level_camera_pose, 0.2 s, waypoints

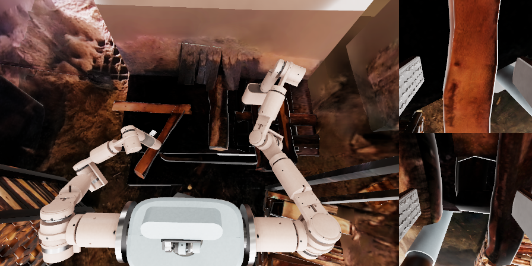R 273 1002 468, -9 99 -9, 100 9 -3, 82. L -247 1172 335, 15 98 10, 86 -8 -50, 82. Camera 1238, 1 95 32, 100 -1 0
R568751367491599491600509497082 L438793334515598510586492450082

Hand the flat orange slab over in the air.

R569751367491599491600509497082 L439797333515598510586492450082
